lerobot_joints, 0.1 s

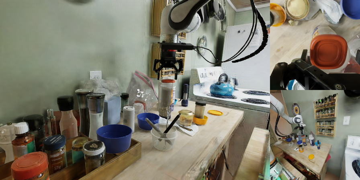R joints 1 -3 7 -131 1 128 49, 501 66 212, -1 0 -100, 69 73 0, 87. Camera 89 734 308, 68 -71 -19, -72 -69 2
{"j1.pos": 0.7, "j2.pos": -3.3, "j3.pos": 6.6, "j4.pos": -130.8, "j5.pos": 0.9, "j6.pos": 127.9, "j7.pos": 49.2, "grip.pos": 100}

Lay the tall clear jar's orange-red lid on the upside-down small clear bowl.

{"j1.pos": 0.5, "j2.pos": -4.0, "j3.pos": 6.4, "j4.pos": -132.2, "j5.pos": 0.8, "j6.pos": 129.2, "j7.pos": 49.2, "grip.pos": 100}
